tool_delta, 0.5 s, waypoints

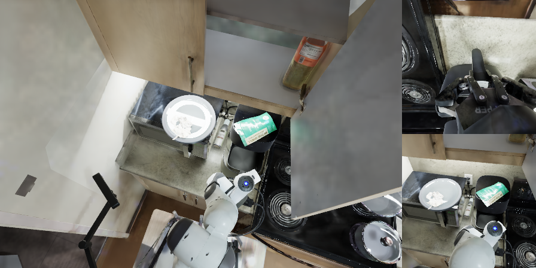R 217 1345 326, 8 97 24, -96 1 28, 35. Camera 1474, 0 91 42, 100 0 0

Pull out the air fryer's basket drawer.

R506503497498500501465
